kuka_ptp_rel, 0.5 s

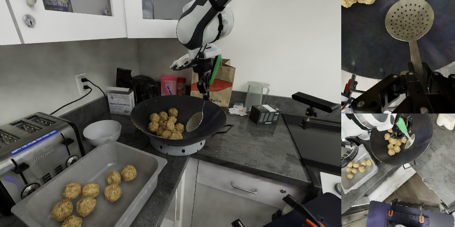R joints 9 13 -12 -114 -13 121 143, 573 -66 237, -8 -22 -97, 66 -74 11, 17. Camera 47 362 492, 80 -39 -46, -44 -90 1

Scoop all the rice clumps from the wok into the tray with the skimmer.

PTP_REL {A1 0.23, A2 1.58, A3 -0.13, A4 -0.57, A5 -0.06, A6 2.00, A7 0.94}
GRIP(0.0)
